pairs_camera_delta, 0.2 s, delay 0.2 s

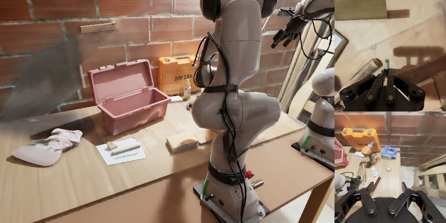R 580 -336 1149, -24 57 79, 89 -21 41, 90. L 279 56 1203, -1 88 48, 2 48 -88, 10. Camera 633, 0 -88 -48

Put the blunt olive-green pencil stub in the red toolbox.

L: position x=+1 y=-1 z=-3 rotation rx=-0.5 ry=+0.2 rz=-0.4 grip=-10
